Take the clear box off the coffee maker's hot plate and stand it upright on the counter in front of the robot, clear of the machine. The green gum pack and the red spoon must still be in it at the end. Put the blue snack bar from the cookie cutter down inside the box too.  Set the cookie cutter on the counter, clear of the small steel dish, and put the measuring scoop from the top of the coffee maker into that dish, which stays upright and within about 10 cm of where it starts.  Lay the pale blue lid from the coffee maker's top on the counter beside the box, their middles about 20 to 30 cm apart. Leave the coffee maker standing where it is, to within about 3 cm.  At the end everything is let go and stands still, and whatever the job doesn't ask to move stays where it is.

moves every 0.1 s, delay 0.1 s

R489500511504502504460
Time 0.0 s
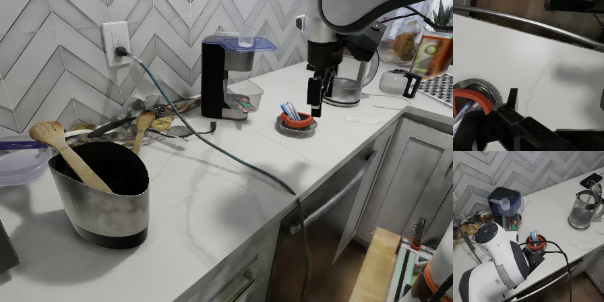C532 R560577415520597513451521415087e622492314

R479501522508505508460
R472502529510506510460
R468503534511508511465
R467504537512509512475
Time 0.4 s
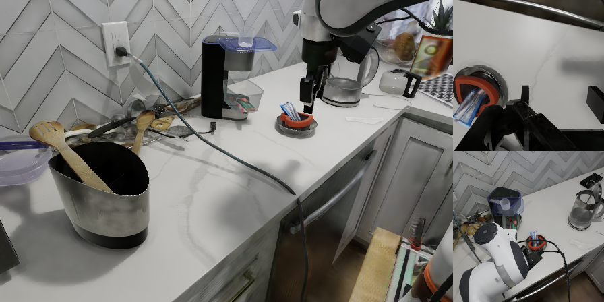C532 R554576420513597519447523418060e620492315

R469503537511509511485
R469502538512509512494
R469501540512509512500
R470500539512509511500
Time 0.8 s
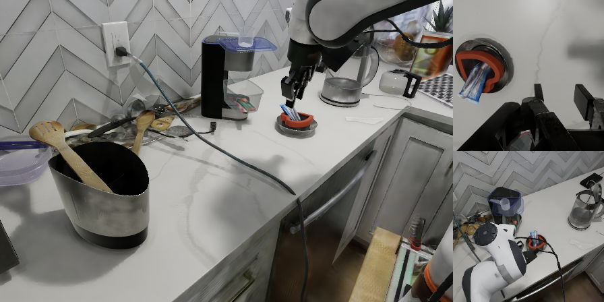C532 R544578429503596529438524425039e616491319

R470500540513509510500
R468499542514509511500
R469499541513508510500
R468499541513508511500
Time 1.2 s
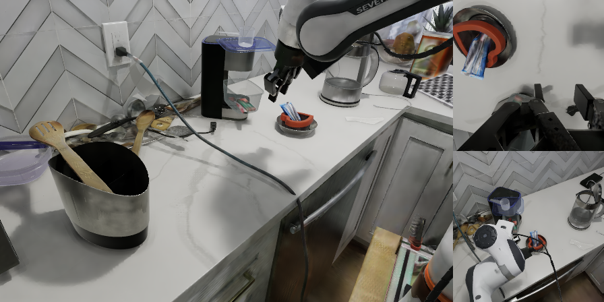C532 R535578439494591540430525433039e611490324

R467499542513509511500
R468499541513509511500
R466500541513508511500
R466500541512508511500
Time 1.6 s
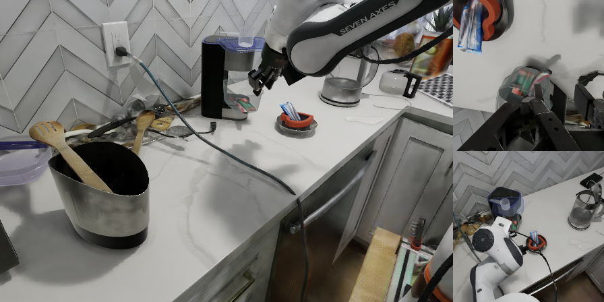C532 R525578449488585552422524442039e605490329

R468500540511508511500
R476499532508506508500
R479499528507505507500
R481497525507504507500
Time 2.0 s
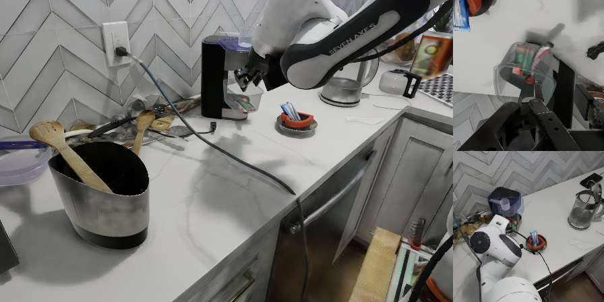C532 R518579458484578561416521450039e598490336

R482496523507504506500
R484497520506503506500
R486498518505502505500
R487498516504502505500
